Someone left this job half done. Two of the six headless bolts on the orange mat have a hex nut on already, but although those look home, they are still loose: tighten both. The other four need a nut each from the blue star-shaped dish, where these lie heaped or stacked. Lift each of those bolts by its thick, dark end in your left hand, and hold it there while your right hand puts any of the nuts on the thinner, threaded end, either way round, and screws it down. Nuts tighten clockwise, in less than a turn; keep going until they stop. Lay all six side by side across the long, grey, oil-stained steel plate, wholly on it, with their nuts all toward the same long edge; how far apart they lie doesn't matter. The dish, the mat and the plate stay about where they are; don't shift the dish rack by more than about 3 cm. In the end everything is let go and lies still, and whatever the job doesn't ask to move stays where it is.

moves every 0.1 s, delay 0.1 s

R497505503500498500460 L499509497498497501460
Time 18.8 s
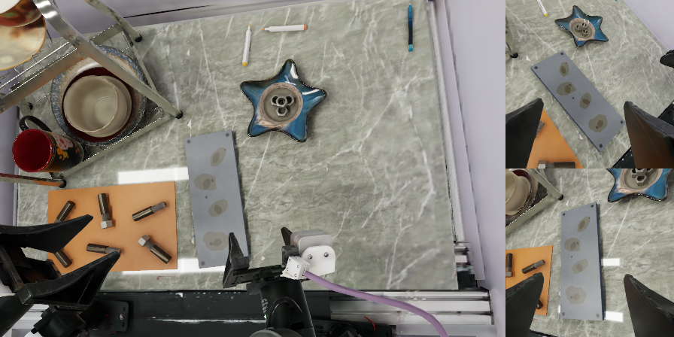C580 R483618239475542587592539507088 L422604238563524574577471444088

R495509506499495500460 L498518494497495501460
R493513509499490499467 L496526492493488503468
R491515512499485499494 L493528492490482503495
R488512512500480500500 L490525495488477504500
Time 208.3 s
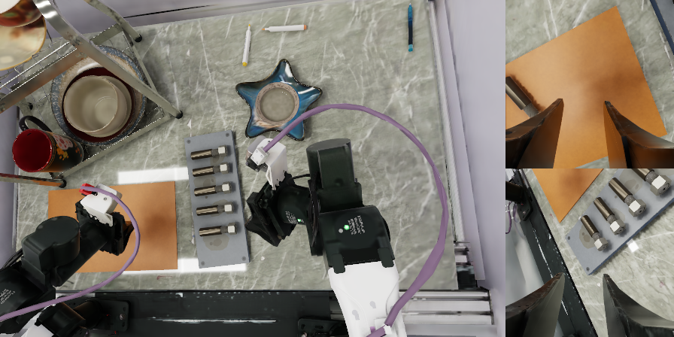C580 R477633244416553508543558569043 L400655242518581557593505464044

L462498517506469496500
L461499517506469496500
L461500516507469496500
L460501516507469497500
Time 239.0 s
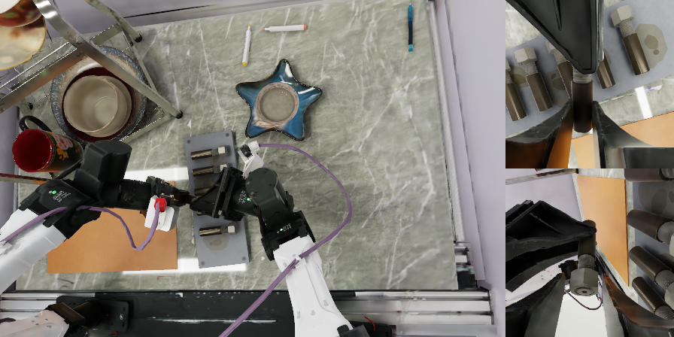C580 R445652249409534524531594485043 L439655250575565486475508404020

R502502499 L495500505
R502502499 L495500505
R502502498 L495500504
R513498495 L496500504
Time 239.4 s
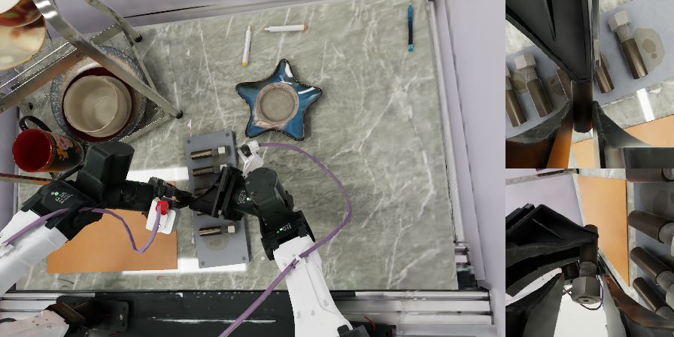C580 R445652249409534524531594486044 L440655250575564486474509404020

R524493491 L497501502
R536489486 L501500492499498502490
R543482483 L504500484498497504490
R537483481500497500500 L505500480498496504490
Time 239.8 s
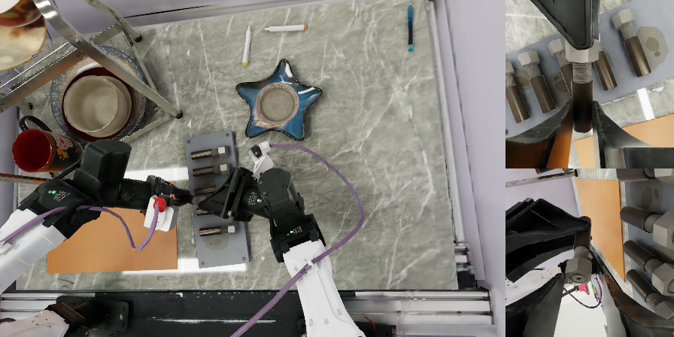C580 R452650249410534527531594486044 L439655250575564487476508403020

R529489479498496500500 L508499469499492508490
R522495478496495500500 L509498460499487511490
R516500479494495500500 L508495463500486511490
R510501483495496500500 L509495464501482512490
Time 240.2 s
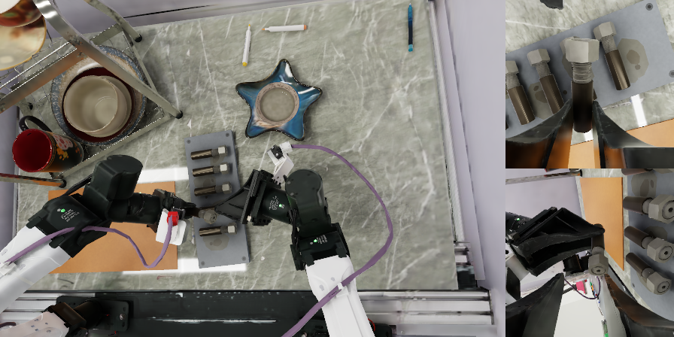C580 R461645248410533528531594489044 L443655241572568486478504403020

R505501485496496501500 L508499468501479513490
R502500487496496501500 L505504470501478514490
R501500488496497501500 L505511469500477515490
R501499490497498501500 L505515470501476515490
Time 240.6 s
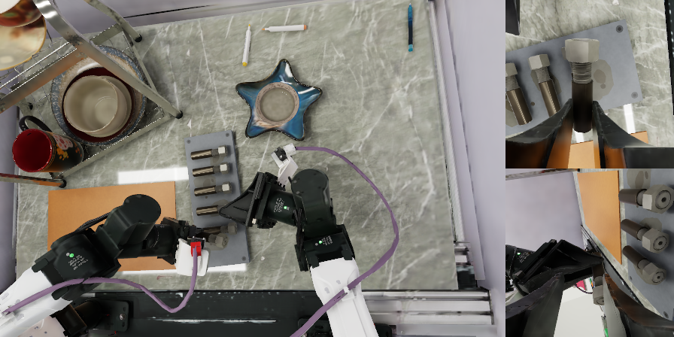C580 R463646246410534526532594488044 L449654228565576491487500401020

R501499491497498501500 L504517476502477514490
R501498492498498501500 L500522486503479511490
R501499494 L497524498504481508490
R501501497 L495528505504483507490
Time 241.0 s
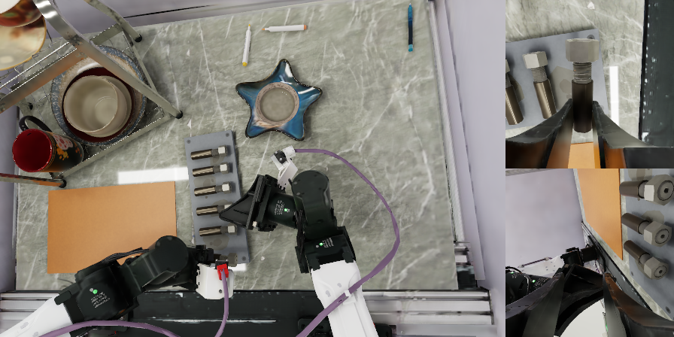C580 R463645245409534524532594487044 L452658218556583496499496400020

R501501498 L495526507504486506490
L497524507505490504490
L497520506505493503490
L497518506505494502490
